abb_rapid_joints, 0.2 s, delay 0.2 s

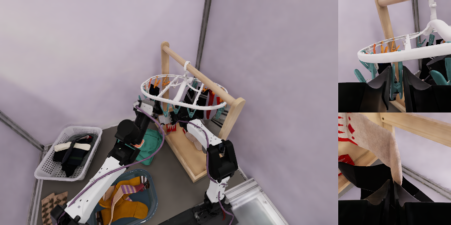R joints 1 100 84 -21 -1 -91, 519 -336 213, 79 2 -62, 62 2 79, 4. L joints -52 115 117 17 -9 16, 410 -155 468, 70 -64 32, -61 -77 -20, 17. Camera -59 -41 916, 63 -26 -73, -38 -92 0
T_ROB_R: MoveAbsJ [1.0,100.0,84.3,-21.1,-0.5,-91.5], vmax, fine, tool0;
T_ROB_R: g_MoveTo 4.1;
T_ROB_L: MoveAbsJ [-52.5,114.9,117.5,17.0,-9.1,15.7], vmax, fine, tool0;
T_ROB_L: g_MoveTo 17.0;

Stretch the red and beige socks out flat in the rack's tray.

T_ROB_R: MoveAbsJ [0.9,98.8,83.0,-20.2,-0.8,-91.5], vmax, fine, tool0;
T_ROB_R: g_MoveTo 0.0;
T_ROB_L: g_MoveTo 11.7;
